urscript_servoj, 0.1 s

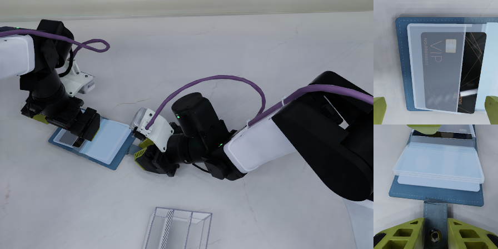R joints 42 121 56 29 -22 -16, 329 78 13, 30 78 -55, 94 -35 2, 21. L joints -11 114 82 -53 0 15, 380 233 36, 7 -1 -100, -42 -91 -2, 95. Camera -98 -5 710, 58 -2 -82, -3 -100 0
servoj([0.7298, 2.1034, 0.9760, 0.5070, -0.3858, -0.2766]) # right
rq_move(199) # right
servoj([-0.1854, 1.9966, 1.4284, -0.9175, 0.0083, 0.2595]) # left
rq_move(2) # left

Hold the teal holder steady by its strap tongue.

rq_move(209) # right
servoj([-0.1806, 1.9613, 1.3791, -0.8299, 0.0614, 0.1936]) # left
rq_move(0) # left
